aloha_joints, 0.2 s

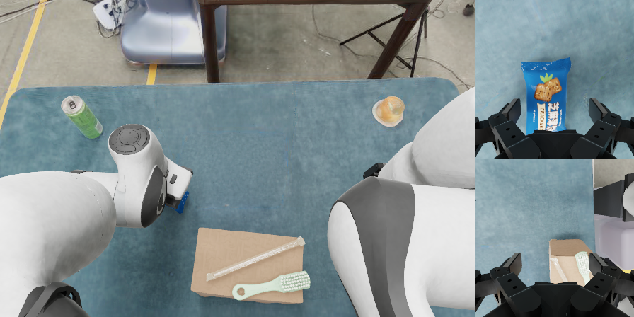R joints -19 -39 25 -145 17 106 45, 347 -185 330, -5 1 -100, -100 9 5, 85. L joints -9 19 4 -139 -2 157 62, 483 215 36, -1 1 -100, -94 34 2, 85. Camera 230 30 864, 40 -1 -91, 0 -100 1
[-0.160, 0.327, 0.076, -2.430, -0.042, 2.742, 1.089, 1.00, -0.335, -0.672, 0.433, -2.537, 0.290, 1.853, 0.790, 1.00]

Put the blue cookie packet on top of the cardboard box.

[-0.138, 0.387, 0.054, -2.399, -0.067, 2.786, 1.128, 1.00, -0.347, -0.679, 0.410, -2.518, 0.282, 1.806, 0.788, 1.00]
